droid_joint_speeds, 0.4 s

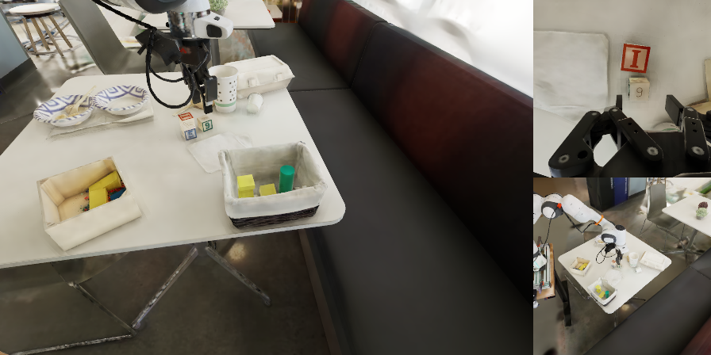R joints -9 45 -8 -91 9 136 15, 666 -186 69, -1 1 -100, 58 81 0, 59. Camera 114 -511 408, 70 18 -69, 28 -96 2

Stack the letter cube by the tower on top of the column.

[-0.01, 0.00, 0.01, 0.00, -0.01, 0.00, 0.00, 0.34]
